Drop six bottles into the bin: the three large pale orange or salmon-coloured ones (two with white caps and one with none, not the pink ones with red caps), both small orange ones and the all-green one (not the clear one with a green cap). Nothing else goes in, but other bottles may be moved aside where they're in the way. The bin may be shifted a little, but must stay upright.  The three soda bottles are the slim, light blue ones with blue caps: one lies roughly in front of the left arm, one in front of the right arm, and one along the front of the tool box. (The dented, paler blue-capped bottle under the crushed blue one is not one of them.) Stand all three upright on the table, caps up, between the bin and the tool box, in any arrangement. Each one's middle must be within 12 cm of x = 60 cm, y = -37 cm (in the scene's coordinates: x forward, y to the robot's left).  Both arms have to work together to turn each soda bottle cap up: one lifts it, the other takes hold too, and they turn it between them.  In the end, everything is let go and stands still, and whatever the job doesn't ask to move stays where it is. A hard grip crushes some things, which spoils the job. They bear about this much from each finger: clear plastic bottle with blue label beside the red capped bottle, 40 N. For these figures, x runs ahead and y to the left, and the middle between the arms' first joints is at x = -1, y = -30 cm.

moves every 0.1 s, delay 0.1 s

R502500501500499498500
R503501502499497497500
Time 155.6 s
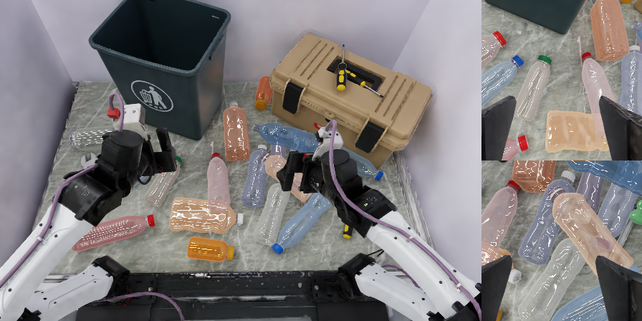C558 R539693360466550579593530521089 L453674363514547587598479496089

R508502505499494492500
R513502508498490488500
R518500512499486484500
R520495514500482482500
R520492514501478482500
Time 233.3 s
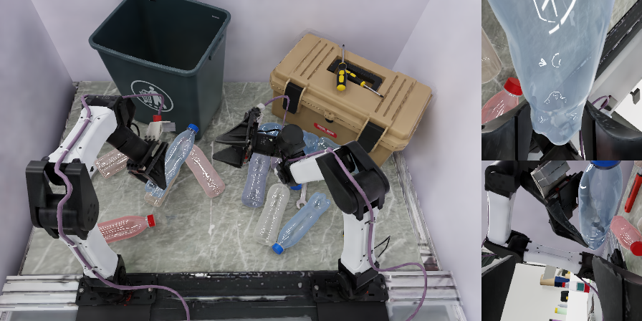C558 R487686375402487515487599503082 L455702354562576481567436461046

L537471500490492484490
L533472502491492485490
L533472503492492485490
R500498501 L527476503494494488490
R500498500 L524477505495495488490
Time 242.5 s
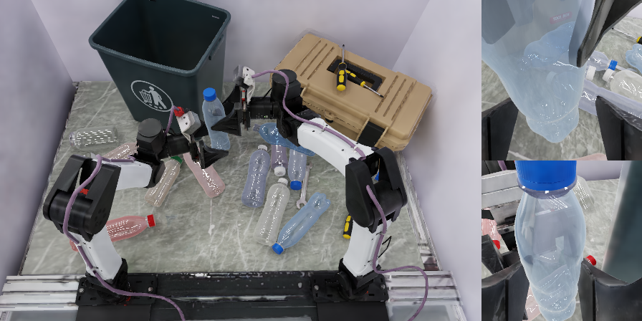C558 R485674388400508505505505600046 L493697387595501532532496405081

R502489497 L500493505504499499500
R500496497 L500495504
R499502499 L500498504
R499503499 L500499503
R499503499 L500501502
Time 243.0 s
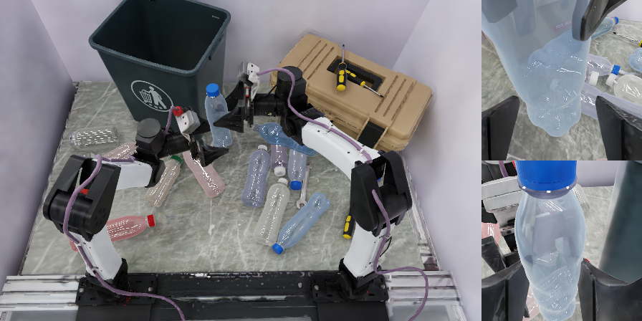C558 R487670388400507506506502600046 L494694387595499532532501405081

R499503499
R499503499 L500502500
R499503500 L500502500
R499503500
R499503500
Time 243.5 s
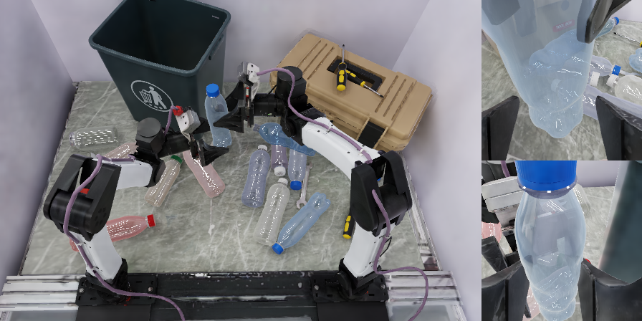C558 R487670387400506505505502600046 L494694388595499532532501405081

R499503501
R499503501
R499503501
R499504501
R499504501
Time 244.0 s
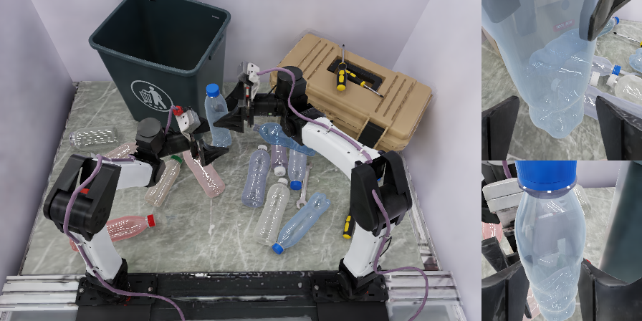C558 R487670387400506505505502600046 L494694388595499532532501405081

R499503501
R499503501
R500502501
hold
hold
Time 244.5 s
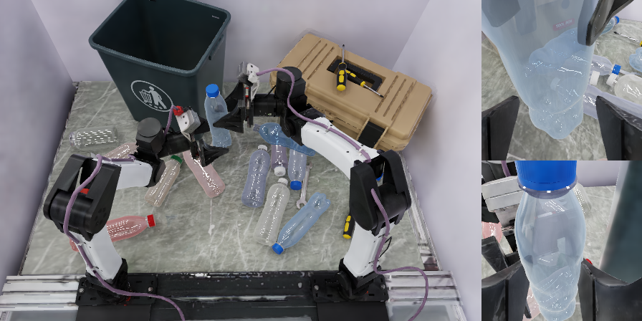C558 R486671387400506505505503600046 L494695388595499532532500405081

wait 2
L496500499
L493500498
L488500496
L484500493
R500501502501502500490 L476500490
R501502505501504500490 L471499486
R503505511502509501490 L464493482
R505509518502515501490 L460488479503502499500
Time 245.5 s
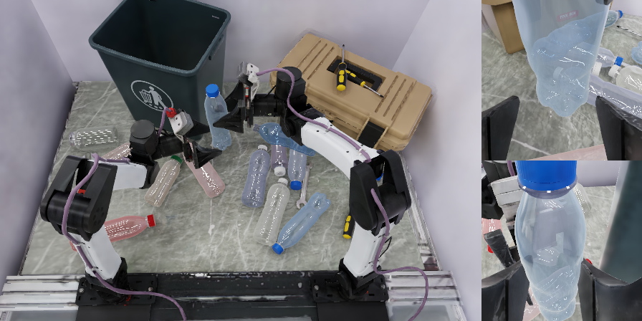C558 R486671388400506505505502600046 L487697387594501534534497406081

R508515526502521502490 L457483477502498499500
R511520530501526502490 L458480476501495499500
R513519533502529503490 L463480476499494499500
R514516535504531504490 L467483478497493499500
R514513535505532504490 L476493483495494499500
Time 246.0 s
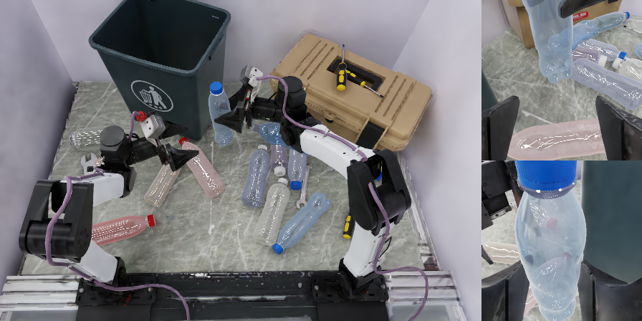C558 R489677396404505527527501596046 L471690383591499542542502409081

R514512535505532504490 L483501485493496499500
R514513535504532504490 L491506488492498499500
R513516533503532504490 L494507491493499499500
R513520532502531504490 L496506492494500499500
R515522531501532504490 L497505492496500499500
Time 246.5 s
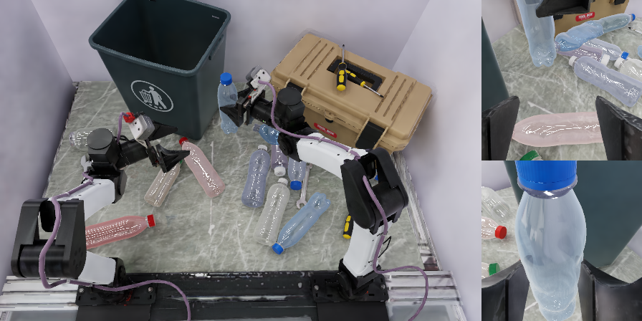C558 R494681409419500559559497581046 L467688381589500546546500411081

R517520531502532503490 L497504492497500499500
R519518530502533503490 L497503493497500499500
R520517530501532503490 L497502494
R520515530501533503490 L499500496
R520510532502533504490 L500500497
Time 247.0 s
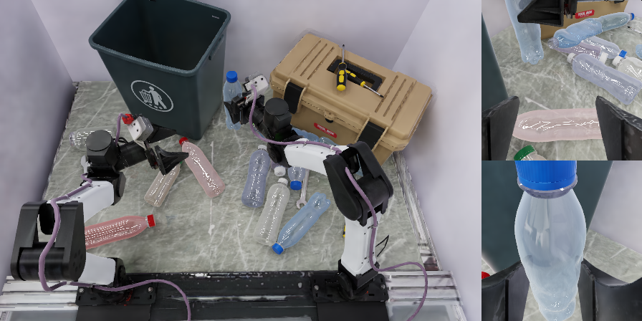C558 R498690421443501582582498557046 L466689380588500547547497412081

R519503533503533504490 L501501497
R519500534504532505490
R520501535503532505490
R520505537503530504490
R519509538502528504490
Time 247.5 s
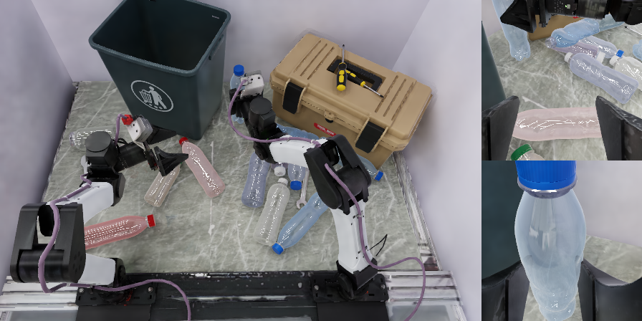C558 R503696433472500596596498528046 L466689379589501546546496411081

R515511537501522503490
R513512538499518502490
R509512537498512501490
R509510536498508500490
R511509528498506499490
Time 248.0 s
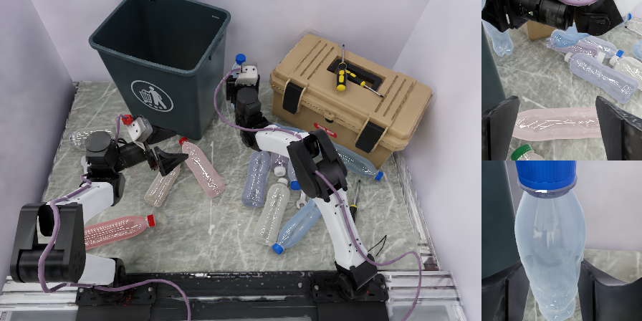C558 R505699449494497600600501506046 L466689379589501546546496411081

R511510524498505499490
R508510520498503499490
R503508518
R503507511
R503507510
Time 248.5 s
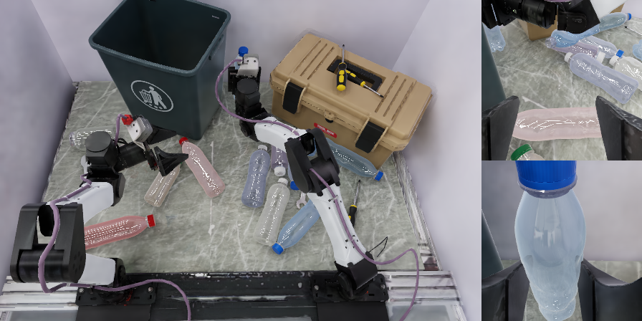C558 R507701460498497600600501502046 L466689379589501546546496411081

R503505509
R502503510
R503505510
R503506508
R503506508
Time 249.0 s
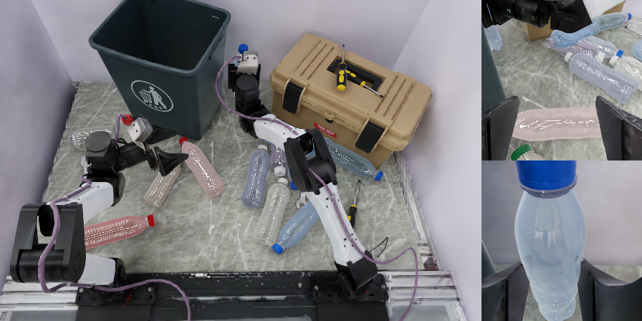C558 R507702463499497600600501501046 L466689379589501546546496411081

R502505508
R502503506
R502503504
R503503501
R503502501
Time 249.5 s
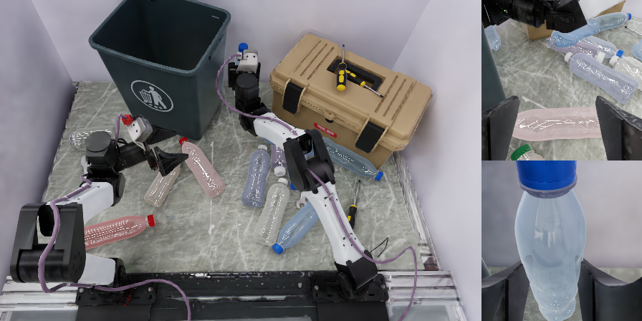C558 R507703465499498600600500502046 L466689379589501546546496411081

R503502501
R503502501
R502502501
R502502501
hold
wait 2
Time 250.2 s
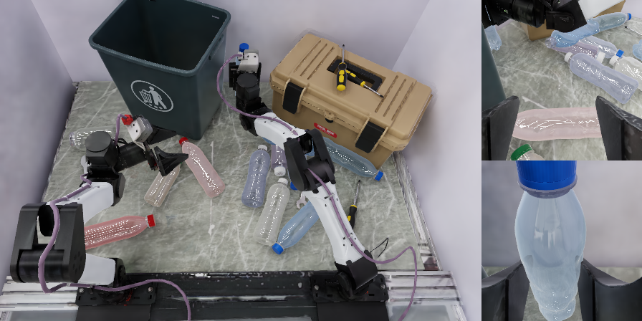C558 R508703466499498600600500501046 L466689379589501546546496411081

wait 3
R500501500
R500503500
R500506500
R500508500501501501490
R500507500
R500506500
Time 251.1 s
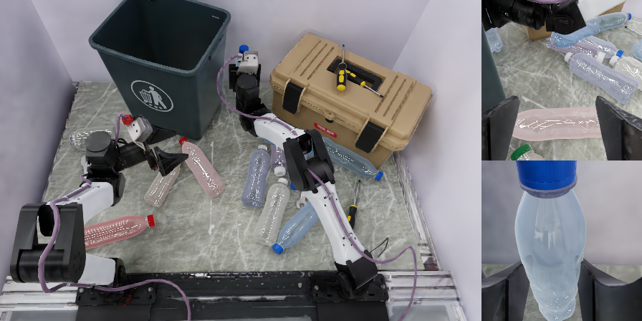C558 R508706466499499600600500501046 L466689379589501546546496411081

hold
hold
hold
hold
hold
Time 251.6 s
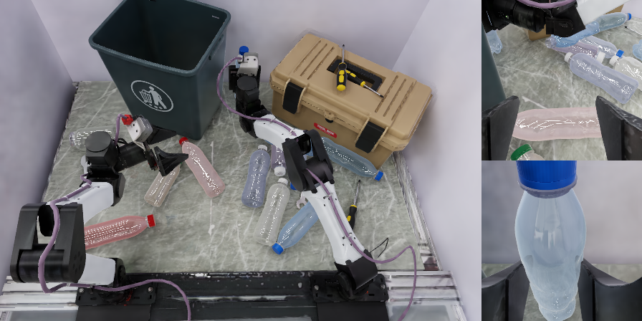C558 R508707466499498600600501501046 L466689379589501546546496411081

hold
R500501499500500501522
R500501499500500501522
R500501499500500500521
R500502499
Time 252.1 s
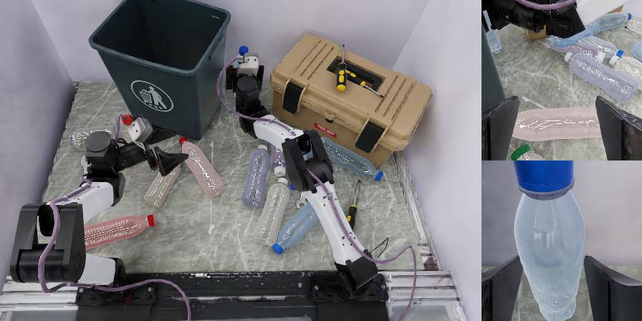C558 R508706466499497600600502501066 L466689379589501546546496411081

R500503496
R500502494
R500500489
R500492486
R499480481
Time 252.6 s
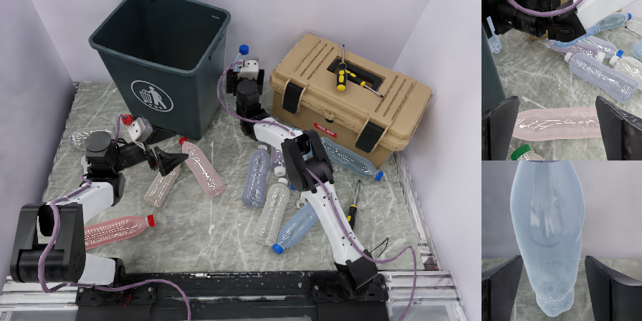C558 R508710465499499600600501501067 L466689379589501546546496411081

R498464478504500502500
R497445471507500503500
R494433464509500505500
R492432457509500505500
R491436454508500505500
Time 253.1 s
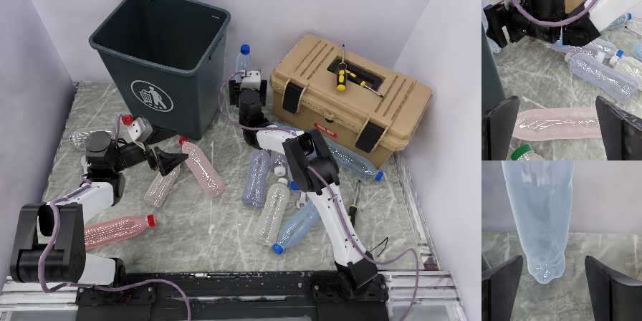C558 R511714455500505600600498500067 L466689379589501546546496411081

R492445453505501505500
R495454453502502505500
R499461453498503506500
R503465452496504507500
R508470452493505507500
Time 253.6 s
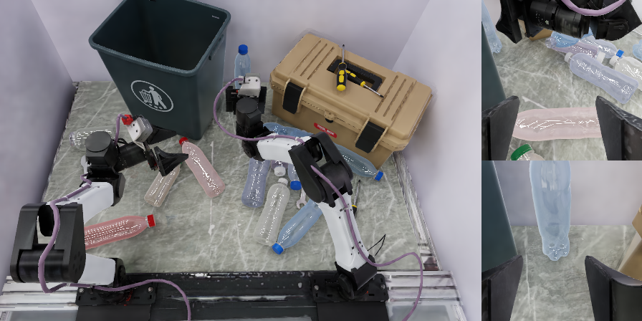C558 R509704440501504600600500499067 L466689379589501546546496411081

R512475451491506507500
R516482451488506507500
R518488450487507506500
R521493450485507506500
R523497450484508505500
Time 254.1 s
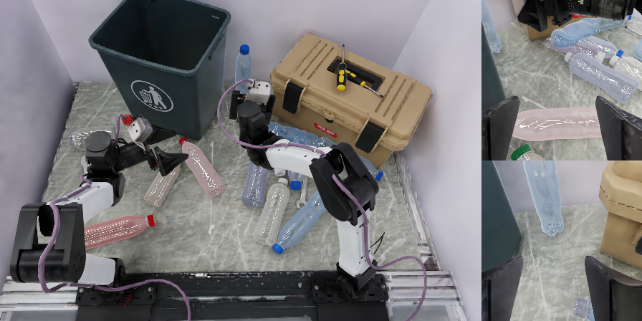C558 R513696422506514599599510492067 L466689379589501546546496411081

R525500450483508505500
R527502449483508504500
R528505448483508504511
R530507448483508504511
R531508448483508504508
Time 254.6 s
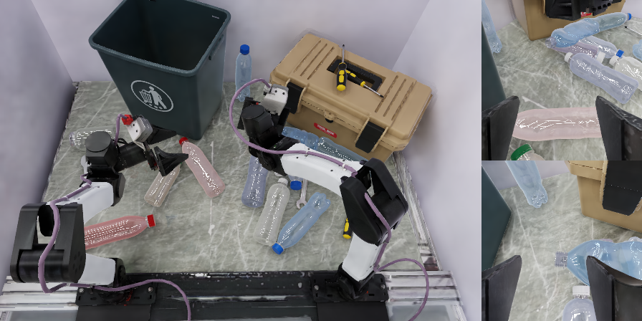C558 R520694407512531594597517482073 L466689379589501546546496411081

R532508447482509503500
R532509446482509503500
R532509445482509502500
R533510445482509502500
R534511444481508502500
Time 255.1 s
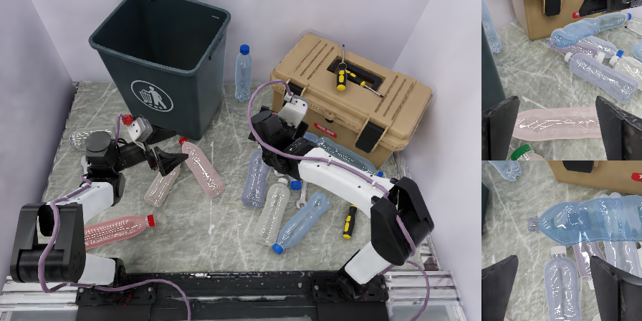C558 R529694392518547586592522469077 L466689379589501546546496411081

R534513443481508502500
R533514443480508502500
R533515443480509502500
R534515443480509502500
R534516442480509502500
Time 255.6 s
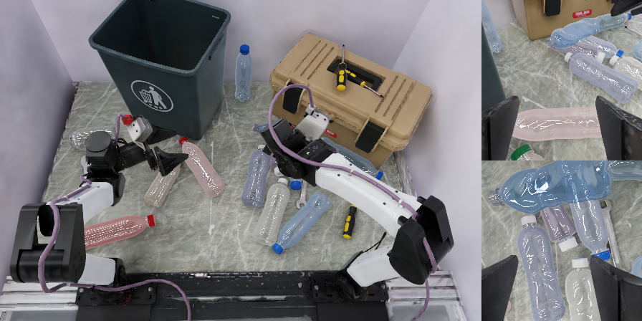C558 R538695378523560576587522457077 L466689379589501546546496411081

R535516441479509502500
R536517441479510502500
R537519442479510502500
R538525445479511501500
R537528447479511501500
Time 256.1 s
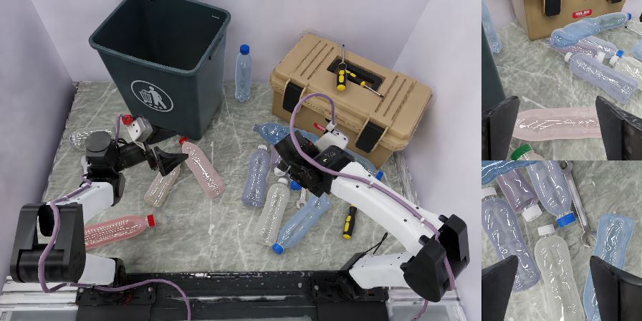C558 R546699362525574562580520444077 L466689379589501546546496411081

R528522459484508500500
R524525467486506499500
R520526475489505499500
R520528478489505499500
R515520483492503499500
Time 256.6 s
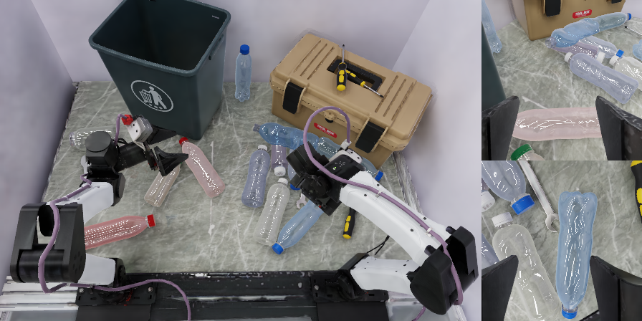C558 R555708351529584546573512433077 L466689379589501546546496411081

R509514490495501500500
R507513493
R507514494
R508513494497500499500
R507511494497499498500
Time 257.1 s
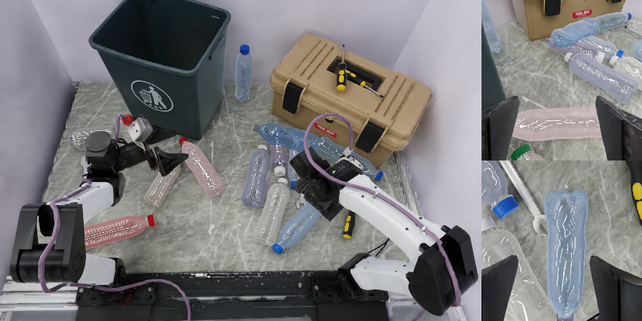C558 R557714350529586543571511430077 L466689379589501546546496411081

R507510494497498498500
R507510493496498497500
R508511493496498497500
R508510492495498497500
R509509491495498496500
